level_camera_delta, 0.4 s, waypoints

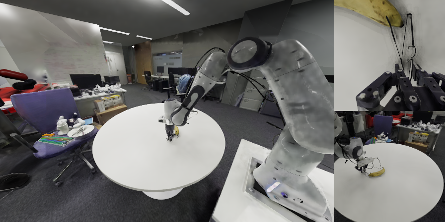R 23 552 609, 1 100 0, 45 0 -89, 21. Camera 571, 0 44 90, 100 0 0

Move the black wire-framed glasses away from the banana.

R500477498500500500489
